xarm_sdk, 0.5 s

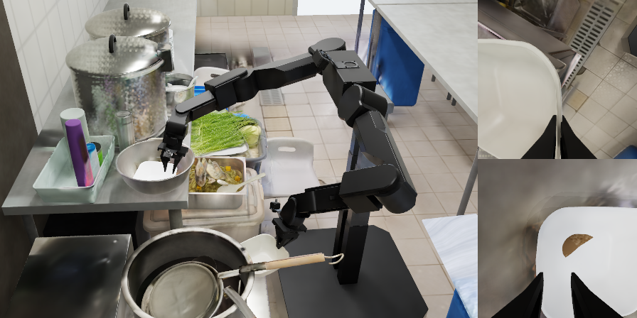R 637 35 83, 23 18 -96, 95 -27 18, 27. L 289 399 14, 35 6 -94, -86 -39 -34, 4. Camera 553 1565 1164, -9 -82 -56, -99 11 0
right.set_servo_cartesian([637.2, 35.5, 82.9, 169.6, -13.2, 76.6])
right.set_gripper_position(228)
left.set_servo_cartesian([289.3, 398.9, 14.1, -159.9, -5.0, -67.4])
left.set_gripper_position(30)

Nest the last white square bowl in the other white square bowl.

right.set_servo_cartesian([633.5, 35.7, 75.9, 169.9, -12.8, 76.6])
right.set_gripper_position(252)
left.set_servo_cartesian([272.9, 391.9, 80.3, -159.9, -5.3, -68.4])
left.set_gripper_position(0)
